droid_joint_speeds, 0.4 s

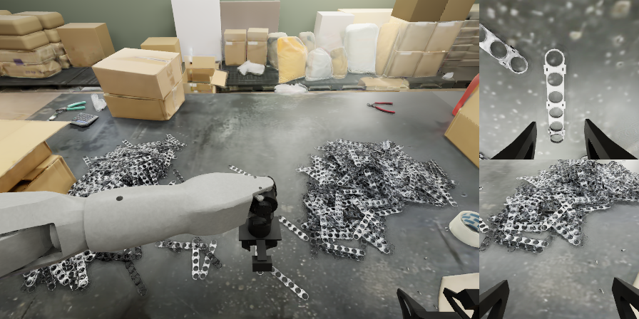R joints 45 -4 -17 146 -12 -33 7, 344 -309 122, 93 -1 -37, -1 -100 2, 89. L joints 72 35 -93 -104 -22 -18 80, 496 15 41, 1 0 -100, -1 100 0, 41. Torso joints -236. Base. Camera 155 59 637, 77 1 -64, 0 -100 -1

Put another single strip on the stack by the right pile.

[0.00, 0.00, 0.00, 0.00, 0.00, 0.00, 0.00, 0.01, -0.05, -0.01, 0.02, 0.02, -0.02, -0.02, -0.01, 0.53, 0.000, 0.000, 0.000, 0.000]
